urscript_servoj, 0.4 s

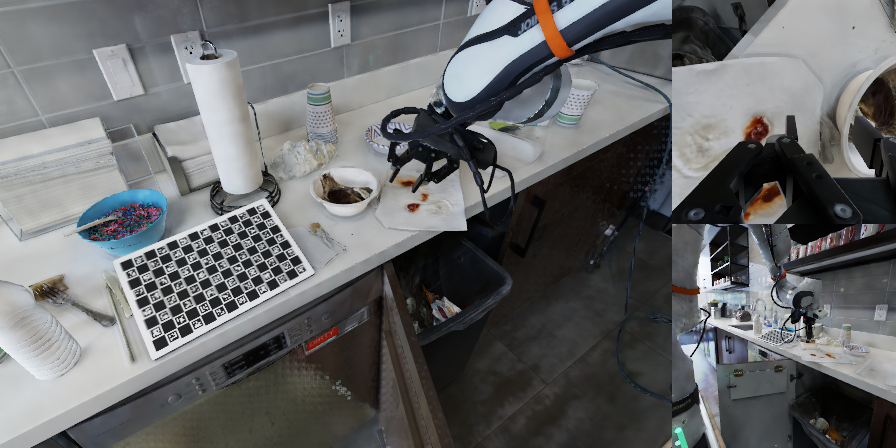R joints -32 15 38 -124 14 154 35, 637 86 97, 30 27 -92, 63 66 40, 47. Camera 167 508 525, 66 -37 -65, -52 -85 -5
servoj([-0.5636, 0.2577, 0.6634, -2.1616, 0.2400, 2.6965, 0.6143])
rq_move(120)

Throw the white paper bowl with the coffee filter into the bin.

servoj([-0.5063, 0.3425, 0.6198, -2.0277, 0.1620, 2.6293, 0.6905])
